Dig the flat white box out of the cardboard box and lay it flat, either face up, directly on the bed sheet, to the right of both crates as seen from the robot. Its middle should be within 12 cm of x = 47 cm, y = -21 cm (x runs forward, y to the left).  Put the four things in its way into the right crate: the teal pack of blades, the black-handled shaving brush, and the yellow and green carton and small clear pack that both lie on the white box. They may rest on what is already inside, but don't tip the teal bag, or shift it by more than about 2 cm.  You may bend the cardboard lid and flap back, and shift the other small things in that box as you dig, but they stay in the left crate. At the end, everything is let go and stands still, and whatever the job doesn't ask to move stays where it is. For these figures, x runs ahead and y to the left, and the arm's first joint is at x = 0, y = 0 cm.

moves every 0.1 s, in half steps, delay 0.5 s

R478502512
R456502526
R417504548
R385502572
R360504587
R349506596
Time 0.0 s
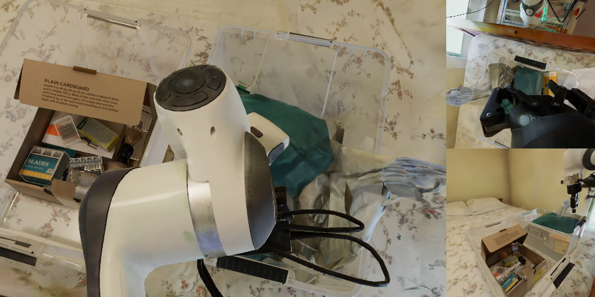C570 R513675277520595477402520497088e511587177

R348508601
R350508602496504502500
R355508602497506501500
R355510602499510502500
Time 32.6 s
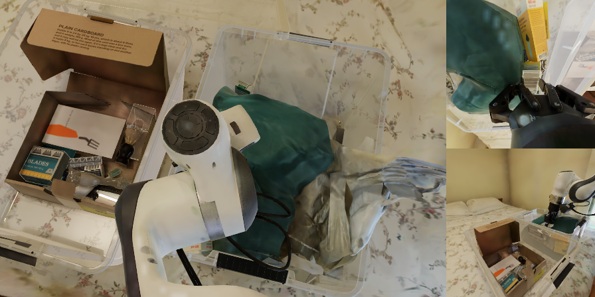C570 R497704314505598518403500526044e514589198

R494500508
R497496505
R498494503
R498494503
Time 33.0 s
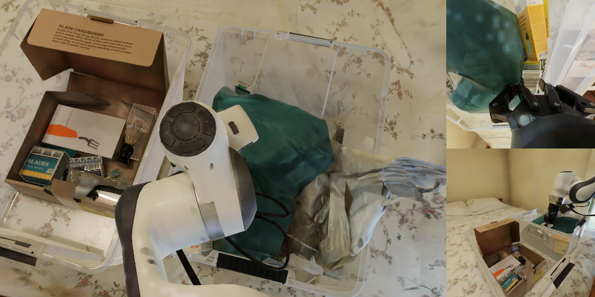C570 R496705315506598520403500526044e514589198

R498494503
R499494502
R497494501
R498494499
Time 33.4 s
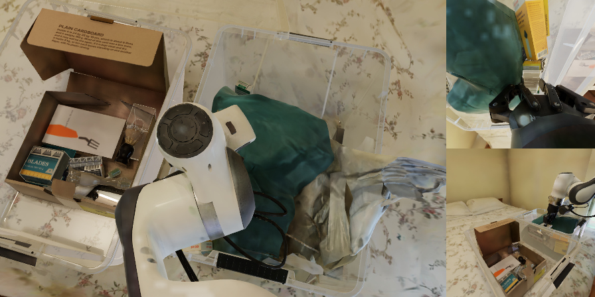C570 R496706316505598520403500525044e514589199

R499496497
R499496497
R499498497
hold
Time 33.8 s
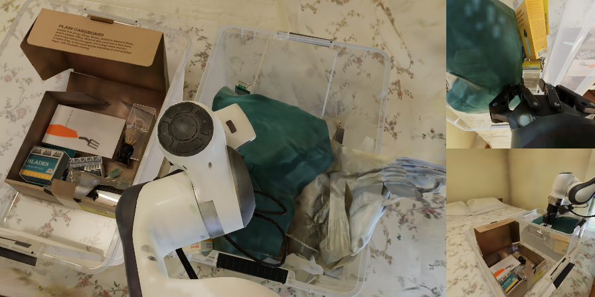C570 R495706317505598520403500525044e514589200

hold
hold
R501498498500500500514
R501498498500500500512
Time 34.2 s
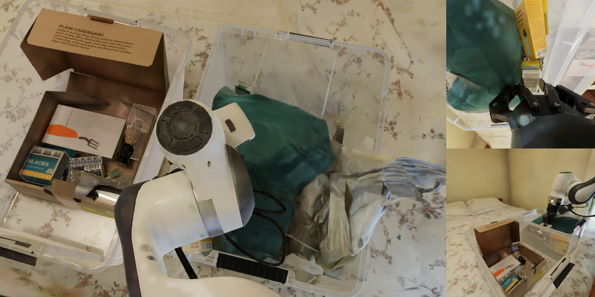C570 R495705317505598520403500525044e514589200

R501498498500500500512
R501498498500500500505
hold
hold
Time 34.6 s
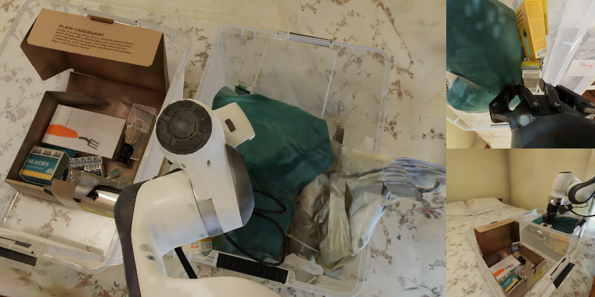C570 R495705317505598520403500525044e514589200

hold
hold
hold
hold
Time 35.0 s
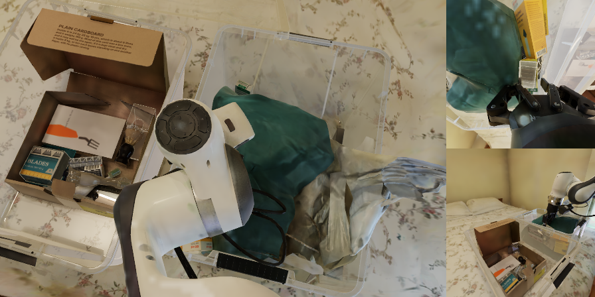C570 R495705317505598520403500525057e514589199

hold
R500474493
R498452489
R486422488499488502500
R473404487498476503500
R452404492496456507500
R439414498494442508500
R427430504493432507500
R422442513492428509500
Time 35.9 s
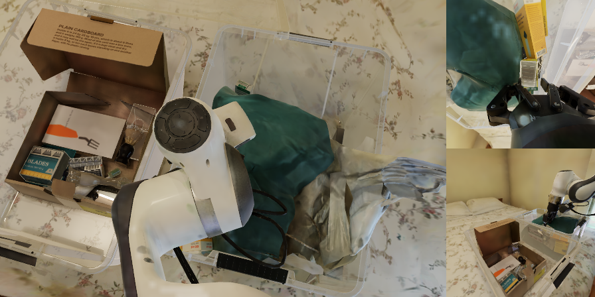C570 R496701316506598519403501525057e513589196

R402454521492428509500
R383464528491428511500
R355482538491430511512
R335496546489430512512
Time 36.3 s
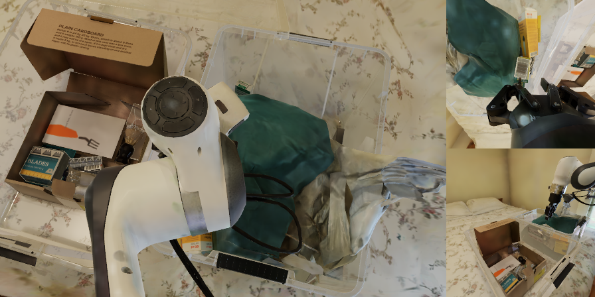C570 R489686314499598517400499502057e512588191

R321510551489434512515
R317516554488436511507
R320526558488436511512
R325536561489434509507
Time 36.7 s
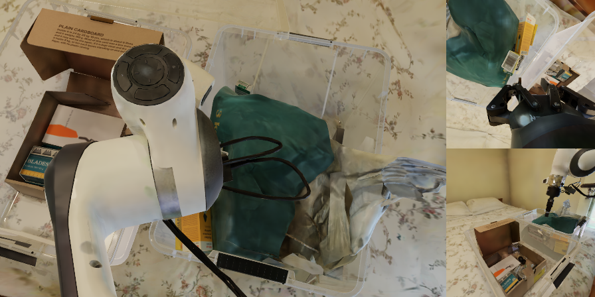C570 R474678314492599512406497467060e511589194

R331558563491436511510
R335576563491438511506
R347602559492448509500
R357620556493456507500
